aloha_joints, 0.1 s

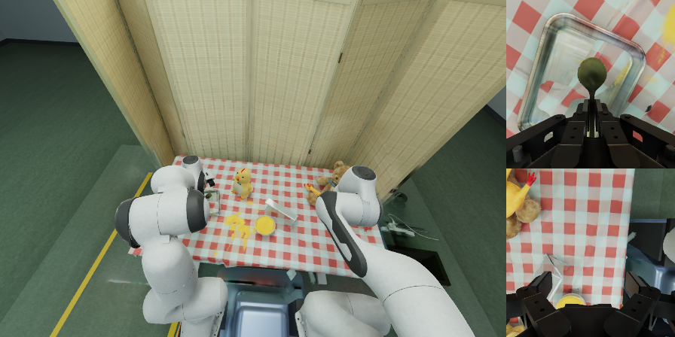R joints 0 -42 -1 -153 -1 111 44, 328 -259 324, 0 0 -100, -100 0 0, 85. L joints 12 13 1 -134 2 147 23, 507 364 110, 0 2 -100, -84 -54 -1, 6. Camera -66 60 1113, 63 2 -78, 7 -100 3
[0.204, 0.226, 0.011, -2.331, 0.037, 2.557, 0.398, 0.07, -0.007, -0.727, -0.018, -2.670, -0.011, 1.945, 0.772, 1.00]

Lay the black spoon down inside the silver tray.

[0.247, 0.396, -0.002, -2.255, -0.005, 2.649, 0.480, 0.00, -0.007, -0.727, -0.018, -2.670, -0.011, 1.945, 0.772, 1.00]
